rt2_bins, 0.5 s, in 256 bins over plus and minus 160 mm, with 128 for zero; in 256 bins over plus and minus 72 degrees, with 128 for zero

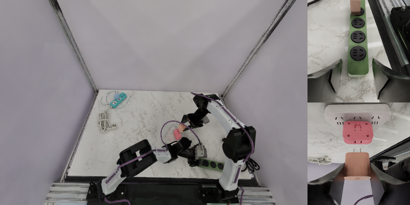R 343 -130 150, -15 35 -92, -93 -37 1, 42. L 170 -231 72, -16 -95 -26, -99 17 1, 54. Camera -41 72 876, 62 -1 -79, 2 -100 3

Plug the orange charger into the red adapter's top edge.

0 127 130 127 128 128 126 255 128 128 128 128 128 128 96
